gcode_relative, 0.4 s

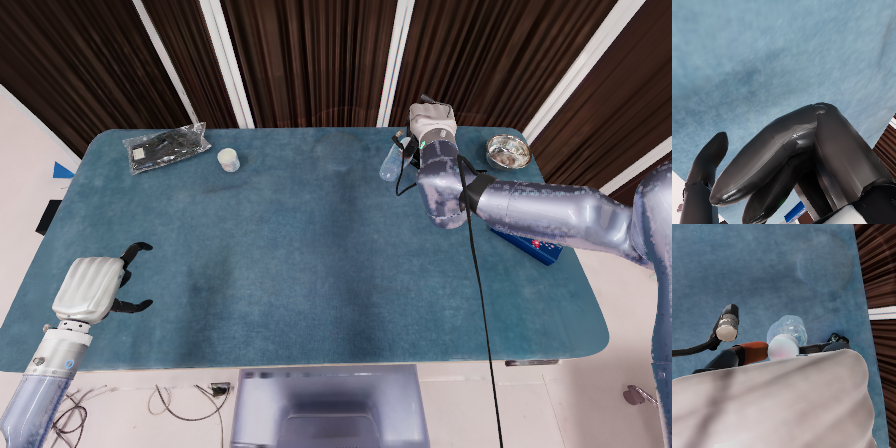R 614 -178 222, 24 26 -94, 95 -24 18, 30, tips 2 94 118, -10 121 148, -15 76 83, -32 81 78, -49 78 72. L 350 358 149, 40 -44 -80, 89 -2 46, 95, tips 10 70 139, 22 153 144, 24 81 83, 41 86 74, 58 82 68. Camera 146 -1 725, 48 -2 -88, -3 -100 1

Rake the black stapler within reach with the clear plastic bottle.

T1 G91 G1 X25.2 Y-49.9 Z-2.2 A1.3 B-5.7 C-2.6 S0.0
